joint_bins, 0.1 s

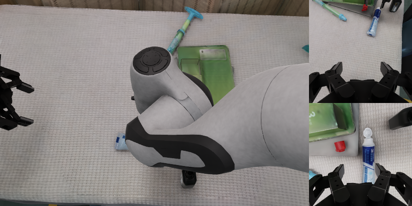R joints -4 11 42 -139 -15 144 97, 385 46 101, -1 -3 -100, -100 5 0, 66. L joints 30 -17 1 -149 -32 119 81, 370 362 217, 13 -48 -87, -97 -25 0, 82. Camera 103 26 840, 44 4 -90, 9 -100 0

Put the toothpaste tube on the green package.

123 125 132 122 149 139 111 199 128 128 128 128 128 128 128 246
